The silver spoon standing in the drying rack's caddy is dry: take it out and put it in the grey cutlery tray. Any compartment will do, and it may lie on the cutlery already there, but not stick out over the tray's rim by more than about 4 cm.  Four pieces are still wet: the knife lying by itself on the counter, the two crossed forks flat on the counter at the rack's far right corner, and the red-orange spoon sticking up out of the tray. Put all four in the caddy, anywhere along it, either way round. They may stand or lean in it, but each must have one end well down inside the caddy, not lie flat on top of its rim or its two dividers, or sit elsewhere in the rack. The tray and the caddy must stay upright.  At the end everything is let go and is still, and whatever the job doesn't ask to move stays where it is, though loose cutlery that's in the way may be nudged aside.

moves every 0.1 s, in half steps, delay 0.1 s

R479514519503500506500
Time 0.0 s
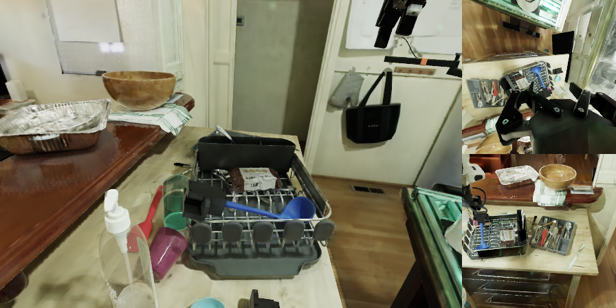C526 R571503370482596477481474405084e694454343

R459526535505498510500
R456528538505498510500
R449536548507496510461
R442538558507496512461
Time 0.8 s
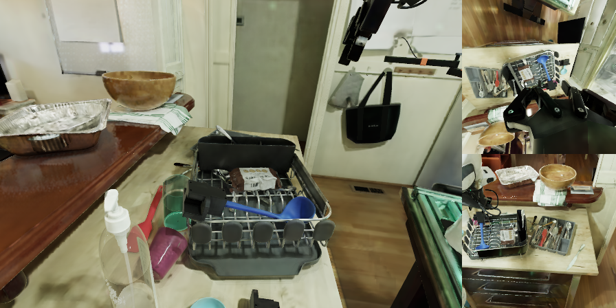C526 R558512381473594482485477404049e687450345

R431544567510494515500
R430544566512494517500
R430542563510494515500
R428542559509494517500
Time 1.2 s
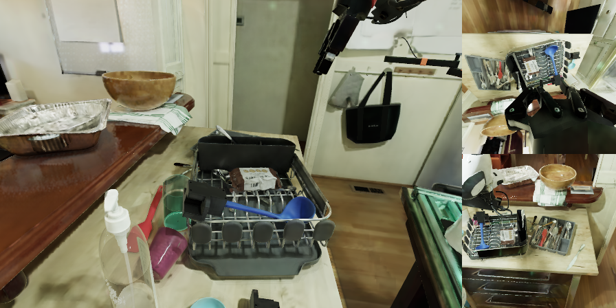C526 R548518391466593487487481403045e679447349

R425540559508494518500
R425540556508494518500
R424540558508494518500
R423540556508494518500
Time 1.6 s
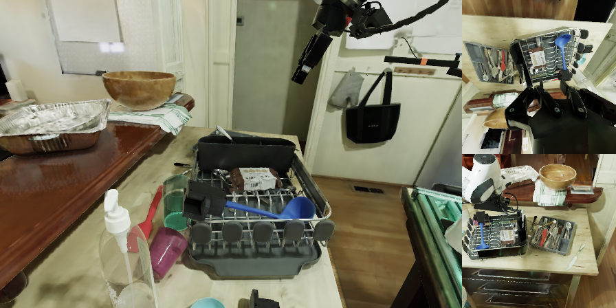C526 R539525400460591491490486402045e670444353

R421538558508494518500
R420536559508496518500
R416536564508496518500
R416534564509496517500
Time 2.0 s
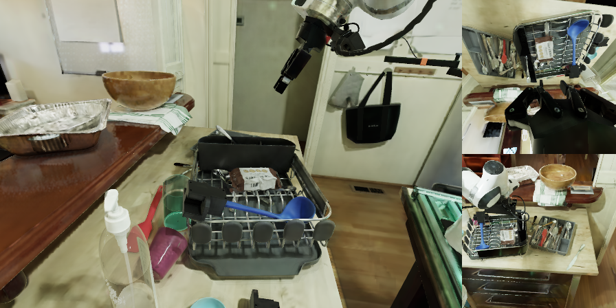C526 R530532407452588494493489401045e661442357

R416540564509496517500
R416544564510496515500
R419546563512496517500
R420552562513496515500
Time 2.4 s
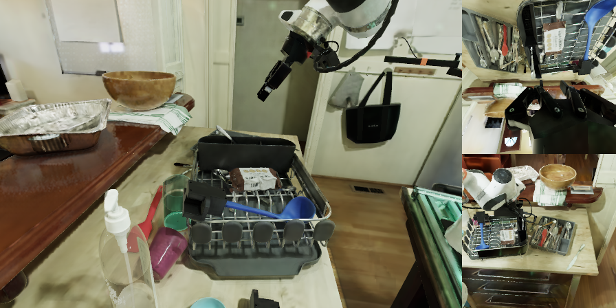C526 R520539415446584495495491401045e648442361

R425552559512496514500
R432548552510496512500
R439540547512496511500
R454522537510498510500
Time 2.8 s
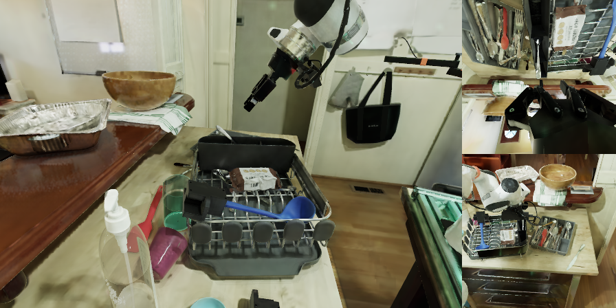C526 R512548421441580497497494400045e635444363

R461516532510498507500
R465510525507500507500
R468508522507500507500
R471508522507500507500
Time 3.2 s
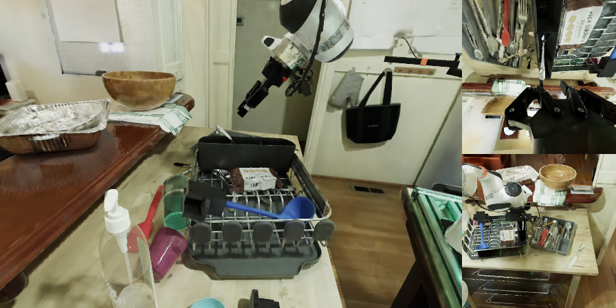C526 R508552424439579498498496400045e627446363

R472510521507500507500
R474508519507500507500
R477508519506500505500
R475508518506500505500
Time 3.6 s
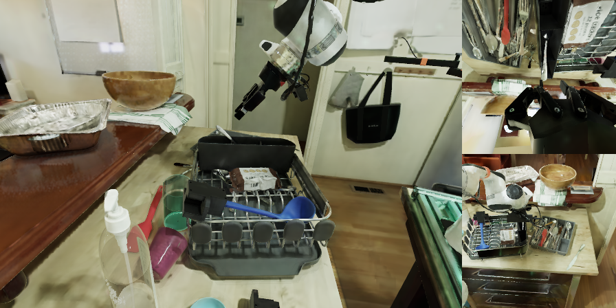C526 R506555425437578498498496400045e624448364

R479504516507500504500
R481498515507500504500
R485494513506500503500
R486492512504500504500
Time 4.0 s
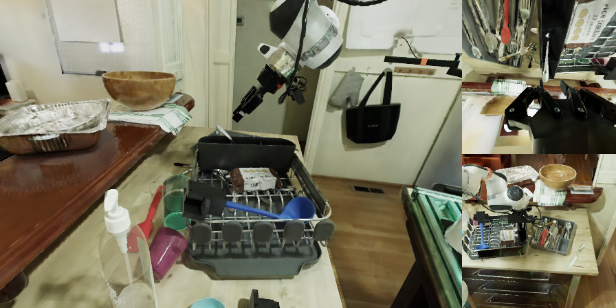C526 R505556426437578499499497400045e622448364

R488492510504500504500
R489492512
R490494510
R493496507
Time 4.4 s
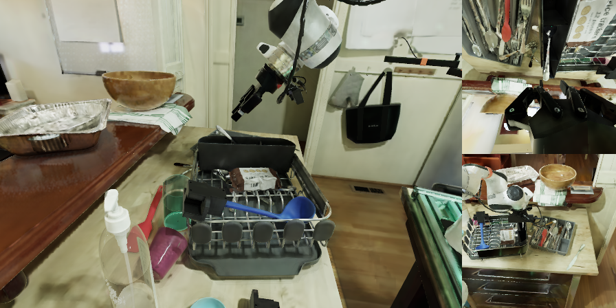C526 R504556427436577500499499400045e621449364

R497498506
hold
hold
hold
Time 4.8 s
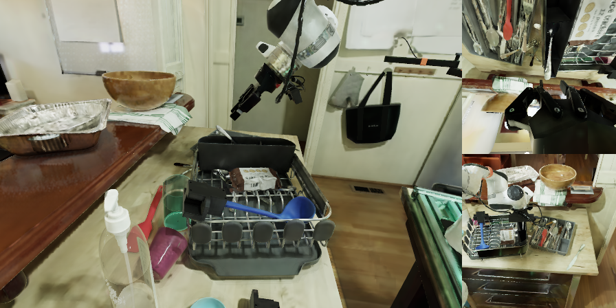C526 R503555428436577501499500400045e620449364

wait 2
R483524501500502500500
R466550501
R468550502
R463558507
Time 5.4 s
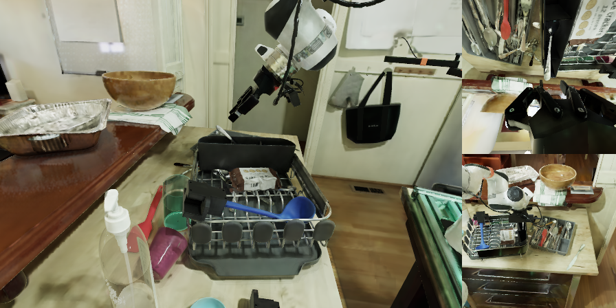C526 R501558427435576500498499400045e618450364

R458556510
R458546510
R459540511
R471526511
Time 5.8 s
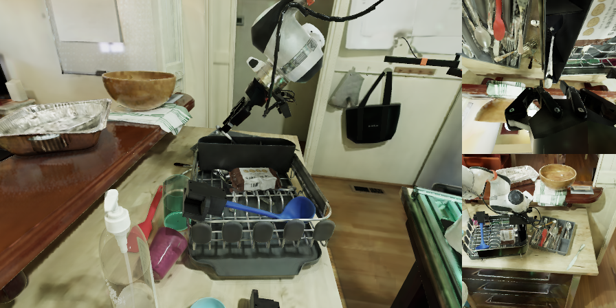C526 R496566427436577500498499400045e610454365

R480514509
R490502507501502501460
R495496506501502501460
R497494503501502501460
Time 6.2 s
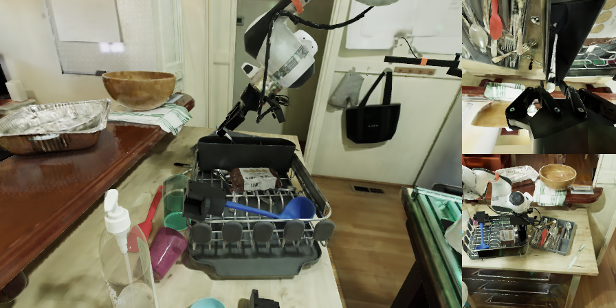C526 R494569428436577501497499400037e606457366

R497494503500500500468
R499496501500500500478
R500498500500500500478
R500498500500500500478
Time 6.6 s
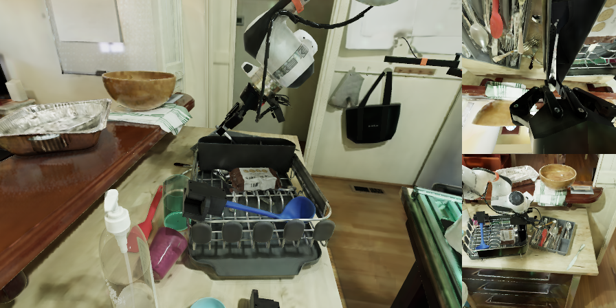C526 R493569428436577502497499400022e606457366

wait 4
R494474497
R490448496
R486414495498502496490
R486386492498506493490
R491362492500512486490
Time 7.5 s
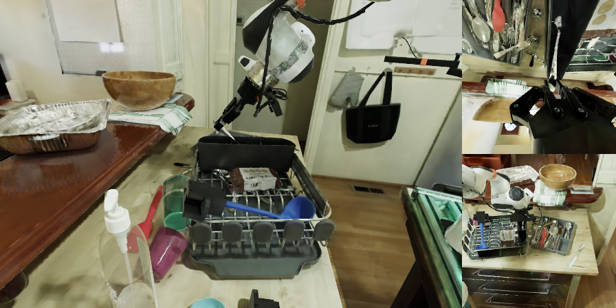C526 R491563429437577502497500400022e608456365

R500350489499516480490
R510384512496520475490
R520422540493522472490
R526464554492520473490
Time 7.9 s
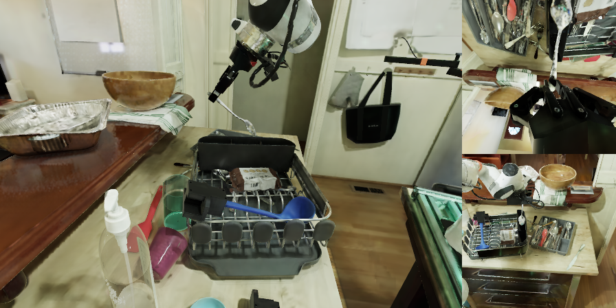C526 R488542430444582509491504401022e614452362

R526506571495518476490
R521532577498516476490
R517552584498516476490
R509548566499512480490
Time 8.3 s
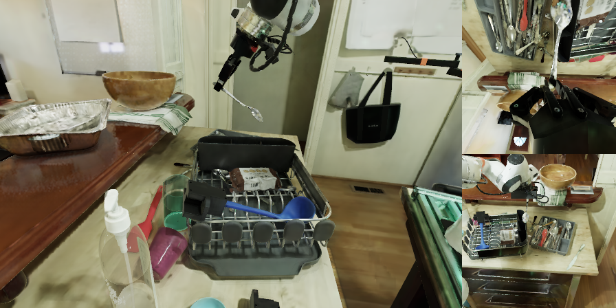C526 R491538440452587511484503401022e613453364

R508546570499512480490
R508544573499512480490
R511544582498514479490
R511536565498512482490
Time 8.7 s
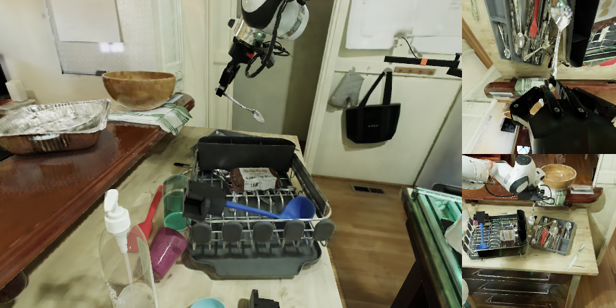C526 R493545451458590513479505402022e606457366

R512540566499512480490
R512546569499512480490
R515552577501514479490
R513544562499512483490
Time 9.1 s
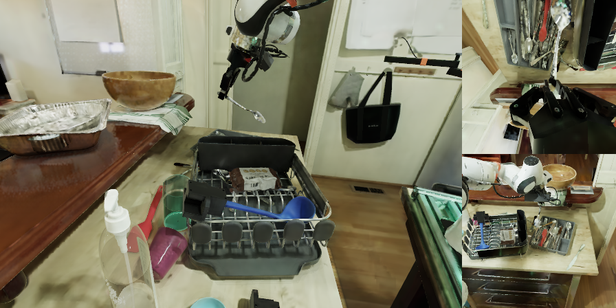C526 R494550461464592515475506403022e601462370

R513550562501512482490
R515558560499512480490
R516566565498514479490
R513552551499512483490
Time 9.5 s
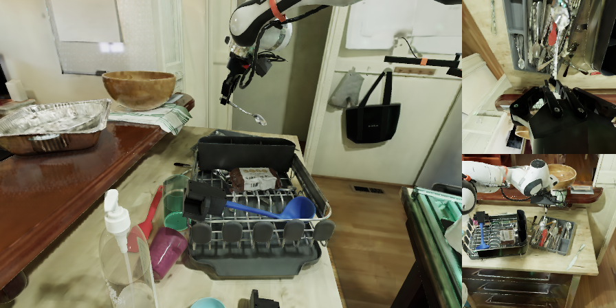C526 R496557470471594517472508404022e595469374

R513558551501512482490
R514564546501512482490
R517574549499512480490
R514558541499510483490
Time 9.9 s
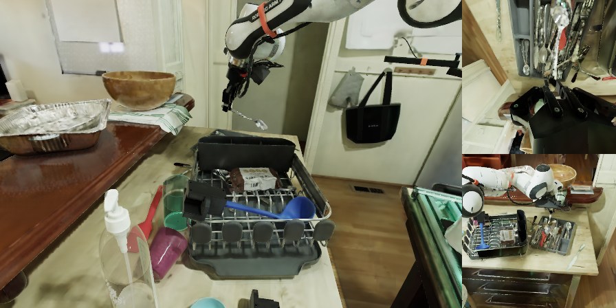C526 R498566477477596518468510406022e591476379

R514564541499512483490
R514564538499512483490
R514564535499512483490
R514560532501510484490
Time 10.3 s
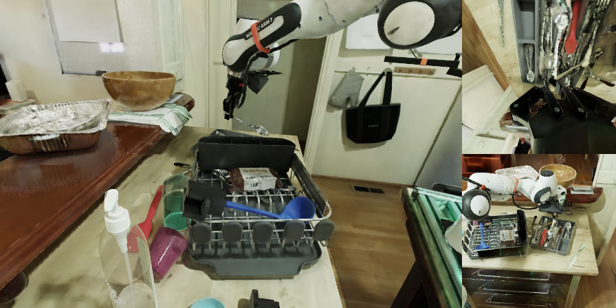C526 R500576483483597519465513407022e587484382

R509542522500508489490
R509534517500508489490
R507526512498508490490
R509524511498508490490
